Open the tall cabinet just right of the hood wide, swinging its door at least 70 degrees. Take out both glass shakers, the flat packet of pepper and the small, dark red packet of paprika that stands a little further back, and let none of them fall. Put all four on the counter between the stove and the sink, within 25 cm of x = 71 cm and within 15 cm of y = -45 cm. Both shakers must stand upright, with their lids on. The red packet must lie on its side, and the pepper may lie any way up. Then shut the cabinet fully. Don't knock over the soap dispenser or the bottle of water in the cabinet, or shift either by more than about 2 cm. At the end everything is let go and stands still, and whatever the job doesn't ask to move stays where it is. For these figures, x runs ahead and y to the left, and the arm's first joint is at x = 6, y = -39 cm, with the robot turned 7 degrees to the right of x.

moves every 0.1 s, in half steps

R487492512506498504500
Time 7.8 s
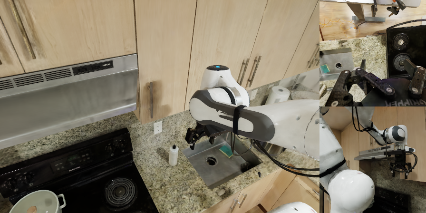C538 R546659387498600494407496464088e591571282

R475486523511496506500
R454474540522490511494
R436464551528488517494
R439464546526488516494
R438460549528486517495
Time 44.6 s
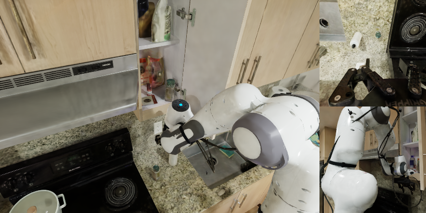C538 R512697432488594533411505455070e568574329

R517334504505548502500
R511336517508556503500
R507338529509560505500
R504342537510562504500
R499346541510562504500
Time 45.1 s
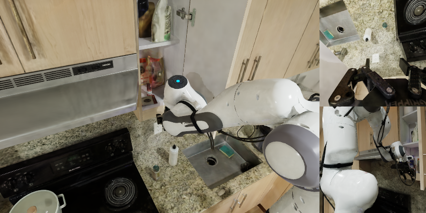C538 R516670434499592538402506482070e576569316

R494346543510562504500
R491346547510562504500
R491346558511558506500
R491348568514552507500
R490358584514542509500
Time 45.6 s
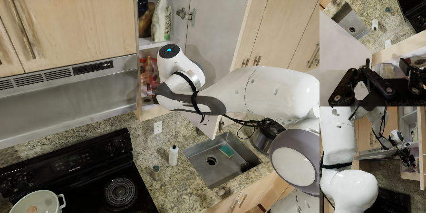C538 R519638441512589544402504518070e577569314

R489368597514534509500
R486400594512526508500
R484426588509520507500
R479462566505514507500
R476484548502510506500
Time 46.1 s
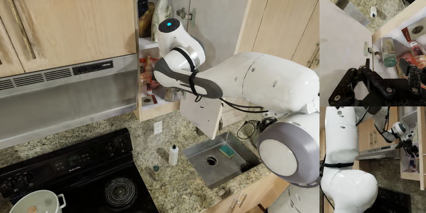C538 R520620452514586548404499529070e574570319

R477498533501508504500
R477502524500506504500
R480502519500506504500
R479502517500506504500
R482502514
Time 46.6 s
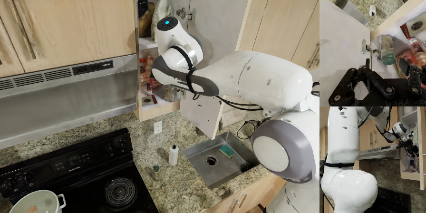C538 R519620455515586548405499531070e573570321

R485504510
R486502503
R491502499
R496500495
R500498496
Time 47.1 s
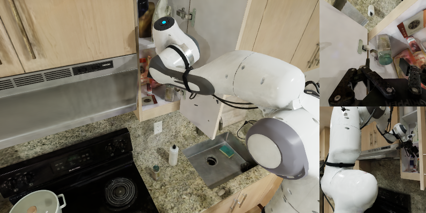C538 R517620457515586548405498532070e571571323

R503498497
R505500496
R503500497
R502500495
R502500495
R502500495
R502500495
R502500495
R497514497498506501500
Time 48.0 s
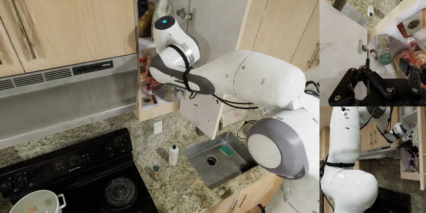C538 R517620457514587548406497533070e571571323

R489530500494514502500
R483556516491522504500
R477576533489528504500
R477566539493522503500
R486560555494518502500
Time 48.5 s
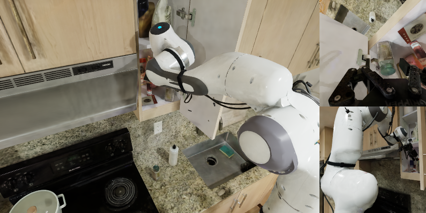C538 R516628456517589541409498541070e568573327

R492550561499512503500
R497534553499510503500
R497528551501508502500
R494526550503506503500
R492520544503504503500
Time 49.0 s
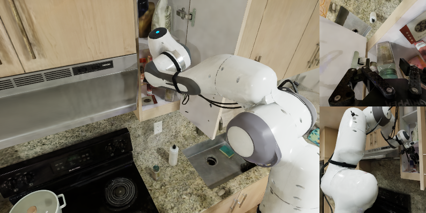C538 R516636462519590538411500545070e565576333

R491520542503504503500
R491518542504504505500
R492514540504504505500
R493510535506502504500
R492506533506502504500
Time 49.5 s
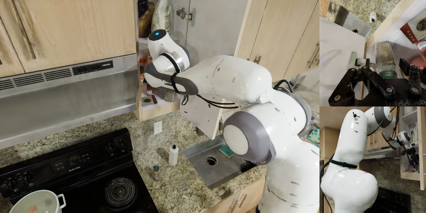C538 R516638464520591538411500546070e564577336

R492504529506502504500
R491504527504502505460
R493504526503502503460
R494506524503502503460
R494506517503502501460
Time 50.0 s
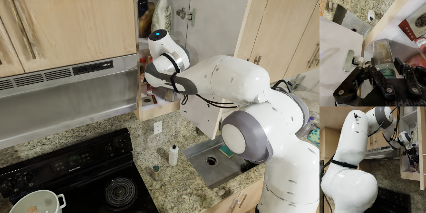C538 R516638467519590539411499546049e563578337

R495504509501502502460
R494504502501500502460
R496504500500500500460
R497504497
R499504496
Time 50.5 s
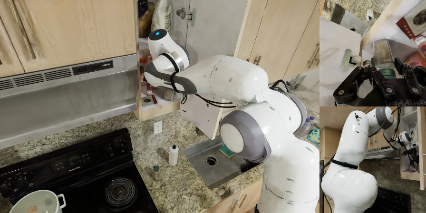C538 R515638468518590540411497546049e563578338

R499504496
R501504497
R502496495
R502488495
R503480492
R505472491
R506472493
R508472493
R510472494
R510472494
R510472494
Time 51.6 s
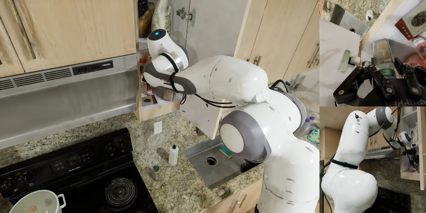C538 R514638468518590540411497546049e563578338

R510472494
R509474494
R507480495
R505488496
R505494496
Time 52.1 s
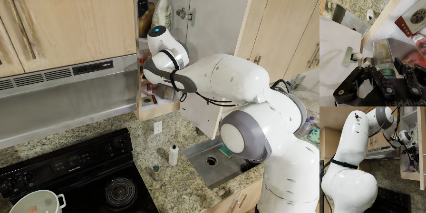C538 R515635468519590539412498547049e563578338

R503498497
R503500497
hold
hold
R501502497
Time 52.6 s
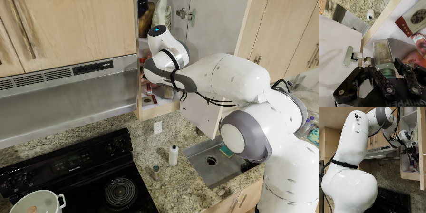C538 R515635467519590539412498547049e563578337

R501502497
R501502497
R501502497
R501502497
hold
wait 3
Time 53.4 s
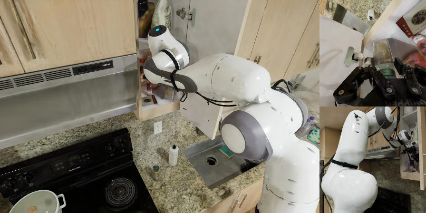C538 R515635467519590539411498546049e563578337

hold
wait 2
R492500480501492502490
R485500457501484502490
R484502429501476502490
R489502408501470502490
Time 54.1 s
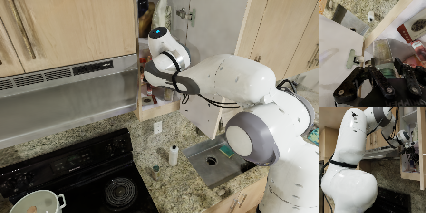C538 R514635462516590540408499540049e565576333

R494504395501468502490
R498504415501476502490
R507512415501476504490
R509520415503474503490
R513526409501470504490
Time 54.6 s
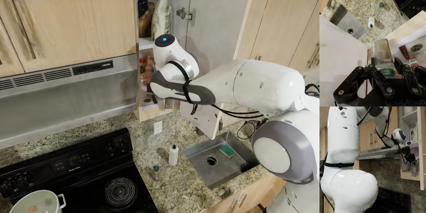C538 R515637447510590542403499525049e573570320

R510522423501476504490
R499538432501474504490
R488554442501472504490
R477574449501466504490
R479562463501474504490
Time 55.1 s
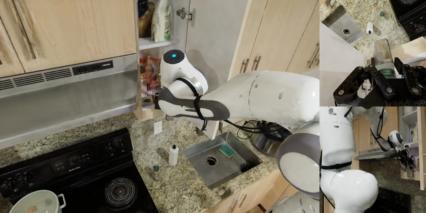C538 R515646435503590543400499508049e579568310

R475564471501474504490
R473564476501474504490
R468574478501470504490
R472560483501476504490
R471566488501476504490
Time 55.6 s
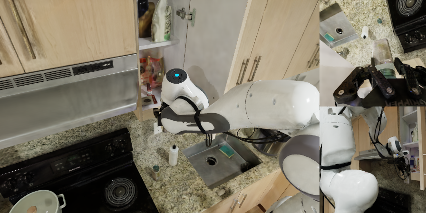C538 R512660430496591542400499492049e580568310

R470570490501474504490
R467582492501470504490
R471570497501476504490
R472574500501478504490
R472576505501480504490
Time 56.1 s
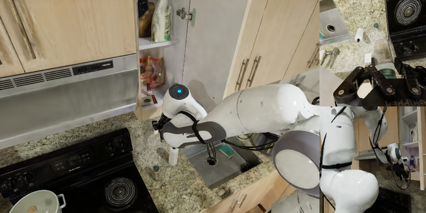C538 R509672426490591541402499478049e578568312

R472586505501478504490
R475572508501484504490
R479576513501486504490
R481580518501486504490
R484588519501486504490
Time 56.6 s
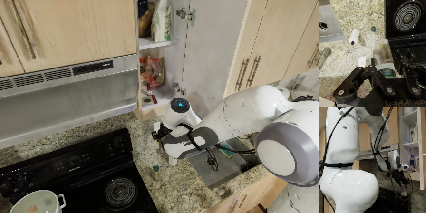C538 R507688425484591540406499466049e573570320

R486576519501490504490
R490580523501492504490
R492582529503494503490
R496590534
R498576533
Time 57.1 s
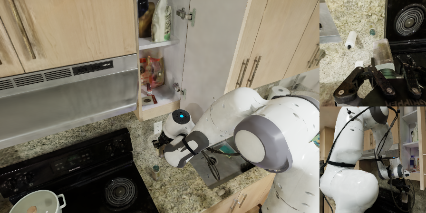C538 R507703426482591538407498462049e566574330

R501580536
R501580540
R504586548503500501490
R500572548
R501578551504502500490
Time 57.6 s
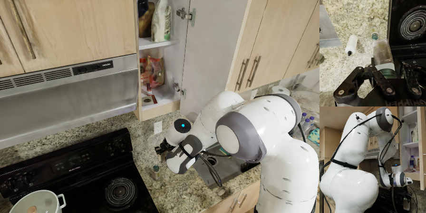C538 R510718428482591538407497463049e560580339

R504582554504504500490
R507592555504504500490
R500578548
R500582548503506503490
R500586548503510503490
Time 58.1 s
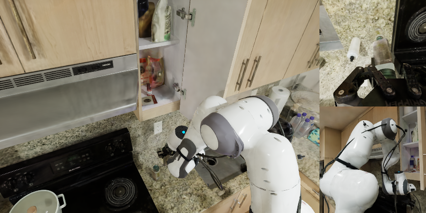C538 R513731433484591538407499464049e554589349

R505594550503512503490
R501580547504512505490
R501586545504514505490
R503590544504516505490
R506598547504518505490
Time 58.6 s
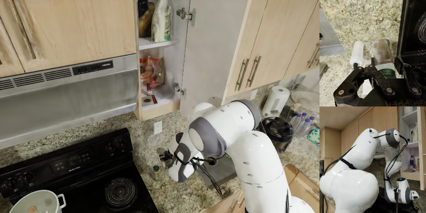C538 R517744436486591539405499469049e549598356

R504582542503516503490
R504588542503516503490
R506590541504518505490
R508598542504522505490
R505584539504518505490
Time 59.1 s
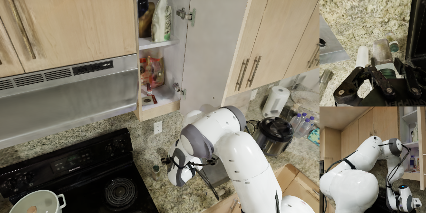C538 R521759441490591540402499479049e544611363

R507590538504520505490
R507594540506520504490
R512602540506522504490
R508588536506518504490
R507594534506518504490
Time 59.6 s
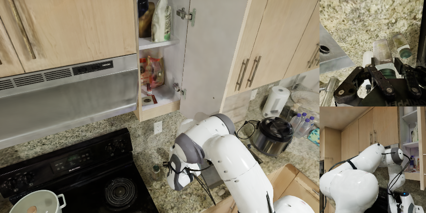C538 R525773444494591541401499488049e540624368

R507598534504520505490
R510604535504520505490
R504584531504516505490
R500582526505512502490
R496578523503510503490
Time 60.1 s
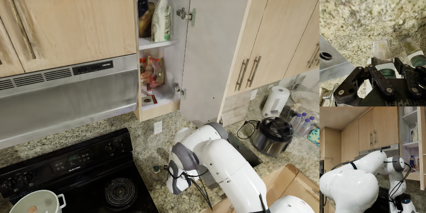C538 R527785446497591542400499495049e538636370

R495574519504508505490
R494564517504506505490
R495558515504506505490
R495552515504506505490
R494546513504506505490
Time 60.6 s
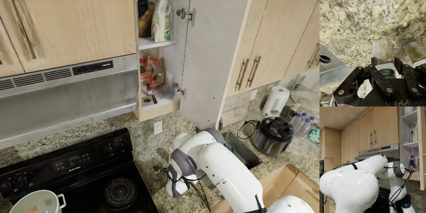C538 R527794447498591542400500496049e538644371

R496542512504506505490
R496540510504506505490
R497538510504506505490
R497538510504506505490
R497534508504506505490
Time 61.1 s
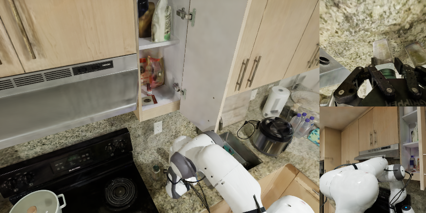C538 R527798448498591542400500496049e538649371

R497530508504506505490
R497526508504506505490
R497522508504506505490
R497520508502506506490
R497518508502506506522
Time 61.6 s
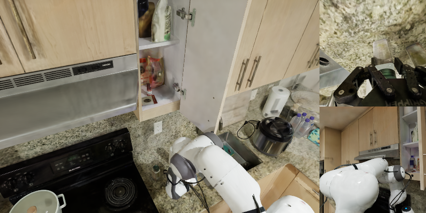C538 R527800448498591542400499496049e538651371

R498518505501506504522
R498516505501504504522
R501514502501504502516
R502514499501502502507
R503510497
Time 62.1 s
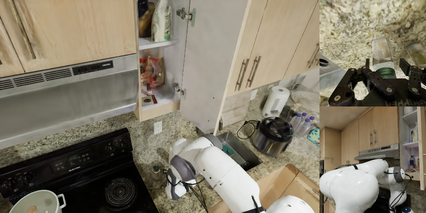C538 R527802449497590544400498499071e538653371

R503506497
hold
hold
hold
hold
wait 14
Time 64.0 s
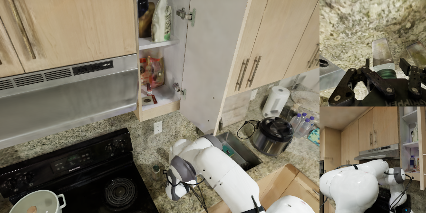C538 R527802449497590544400497499071e538653371

hold
R503476492
R501454487
R496410478499496498500
R492374469499492498500
R482348460497484497500
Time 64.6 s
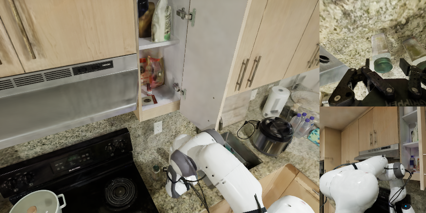C538 R526792448496590544400497497071e538643370

R473334453496478495500
R468328446493474494500
R471328443493472492500
R471332438493472492500
R474336439493472492500
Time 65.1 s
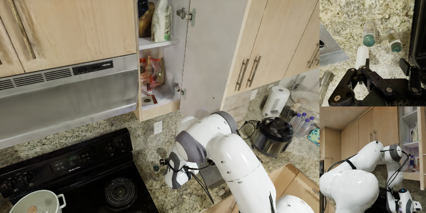C538 R519765444490590543402498482071e540618365

R474338441493472492495
R475338443492472490495
R477336449494474491494
R477334453495474493500
R479334459499478496500
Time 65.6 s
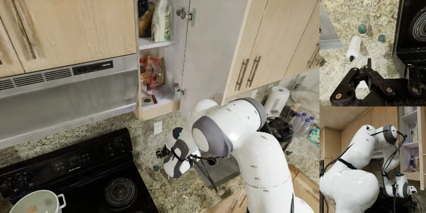C538 R511732436485591540407501463064e551591350

R484334465501480497500
R492334475506484500500
R495336483507488501500
R497336488510492503500
R500336494512494504500
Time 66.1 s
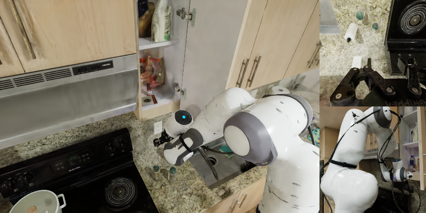C538 R507702434479588543412501453064e565576333

R501336502516498507495
R502338506519500510495
R504340509520502512495
R504340511520502512500
R504342516520502512500
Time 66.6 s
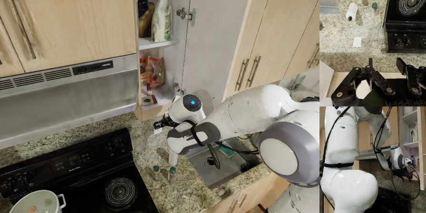C538 R506671436471579554412501452059e576569317

R502342521520504512500
R492352544517504510500
R480362568515504511500
R470396587512504508500
R467432595507506506500
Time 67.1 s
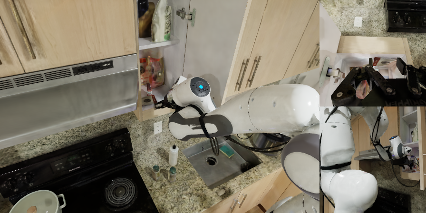C538 R504644442466569564412502452059e581568309

R465464591501506504500
R465484585
R468490577
R475496562
R477496556499504503500
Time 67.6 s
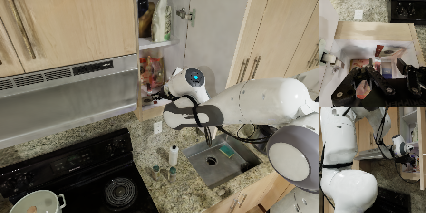C538 R501640451467568566412502453059e577569315

R479496549
R479496549
R478494548
R480496547
R480496547
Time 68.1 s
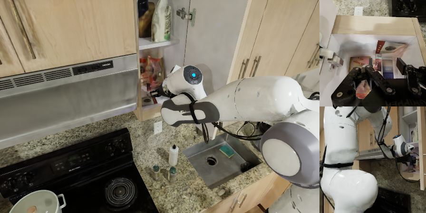C538 R499639455466567566412502453059e576569318

R481498544
R483500539
R484502535
R486502529
R487504527
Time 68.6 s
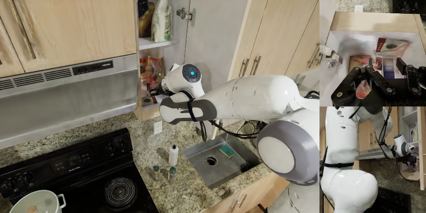C538 R499638457466567566412502453059e575570319

R487502527
R489504526
R488502524
R488500518
R491500510
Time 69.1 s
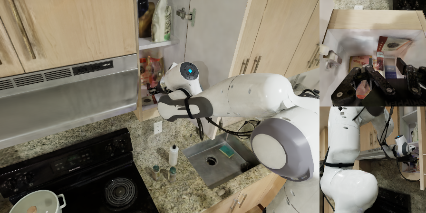C538 R497639460467568566411501454059e573571322

R494498502
hold
R503498497
R505498496
R504498494
R504498494
R504498494
R504498494
R504498494
R504498494
R502500495
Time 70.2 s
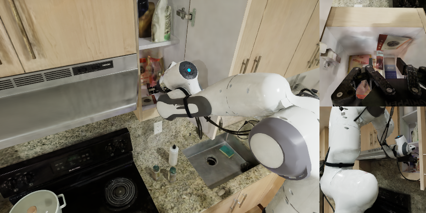C538 R497639461467567566411501455059e572571322

R502502495
R502504495
R502504495
R500502496
R501500497
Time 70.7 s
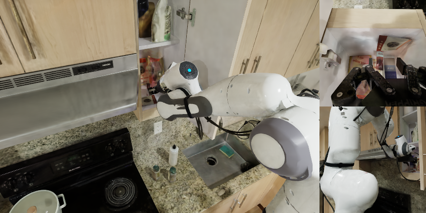C538 R497639460467568566411501455059e573571322

hold
hold
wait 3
R488506520503500501494
R479510539503500501494
R469520558503500501495
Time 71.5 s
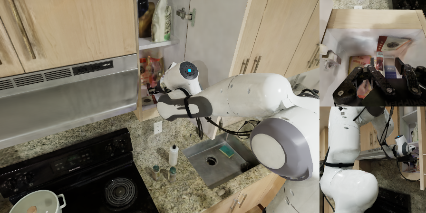C538 R497639461467568566411500455052e572571323

R460528577
R454534590
R450536595
R454532590
R459526581
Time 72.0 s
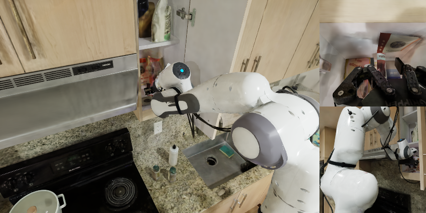C538 R492645470467569565411500455052e566575331

R467518569
R472512559
R478506548
R483502539
R485500532
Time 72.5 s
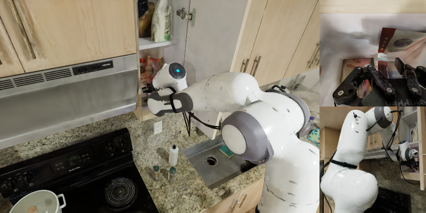C538 R490648475468569565410500456052e563577336

R488500529
R487500527504498500460
R489502526504498500460
R490502523504498500460
R492502518503498501460
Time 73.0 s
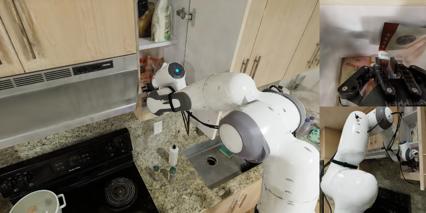C538 R488648477467567566411500455026e562579338

R496502510503500501469
R497500503500500500479
R499500498500500500483
R500500496500500500483
R502500495500500500483
R502500495
R502500495
R502500495
R502500495
R503484492
R503468490
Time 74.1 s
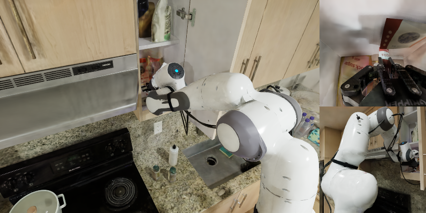C538 R488647479466567567411500455017e562579339

R504454490
R506444487
R506456487
R504474488
R503488490494500496490
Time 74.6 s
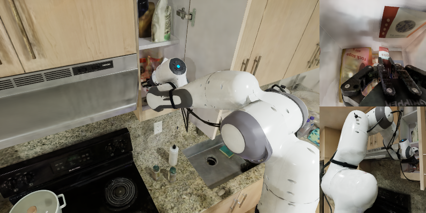C538 R488641478466565568411500455017e563578337

R503496492494500496490
R501498493494500496490
R502496495
R500494496
R500494496
